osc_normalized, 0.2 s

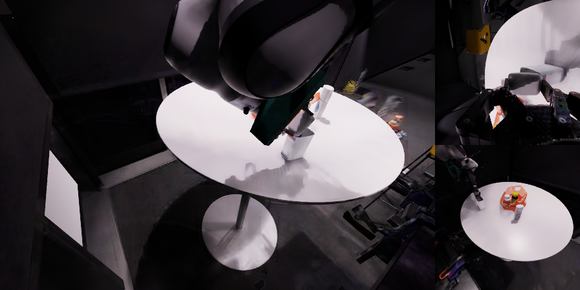R 491 148 115, -21 -80 -56, 14 54 -83, 59. Camera 294 520 332, 65 -44 -62, -54 -84 3

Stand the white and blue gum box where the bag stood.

[0.000, 0.000, 0.000, 0.000, 0.000, 0.000, -1.00]
